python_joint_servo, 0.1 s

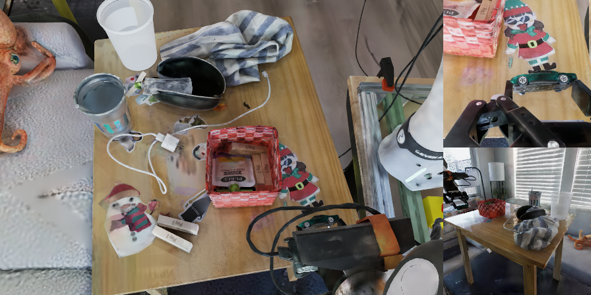R joints 2 4 58 -125 -29 89 -31, 298 262 61, 11 -69 -72, -98 -20 4, 69. Camera 452 415 660, 3 -45 -89, -100 -5 -1
arm.servo_j([0.036, 0.071, 1.011, -2.173, -0.511, 1.559, -0.543])
arm.gripper.move(0.069)

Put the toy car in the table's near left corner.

arm.servo_j([0.089, 0.223, 0.998, -2.113, -0.609, 1.494, -0.394])
arm.gripper.move(0.028)
